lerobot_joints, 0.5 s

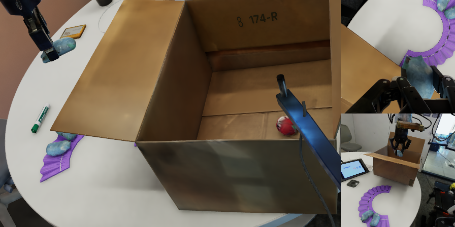R joints 10 7 1 -104 5 108 59, 569 132 393, -8 6 -99, 76 65 -2, 39. Camera -4 -561 871, 56 48 -67, 31 -88 -36
{"j1.pos": 10.3, "j2.pos": 7.4, "j3.pos": 0.8, "j4.pos": -103.6, "j5.pos": 4.7, "j6.pos": 107.6, "j7.pos": 58.7, "grip.pos": 45}

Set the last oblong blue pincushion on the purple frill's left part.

{"j1.pos": 14.3, "j2.pos": 6.8, "j3.pos": 3.7, "j4.pos": -110.5, "j5.pos": 5.0, "j6.pos": 115.5, "j7.pos": 70.4, "grip.pos": 0}
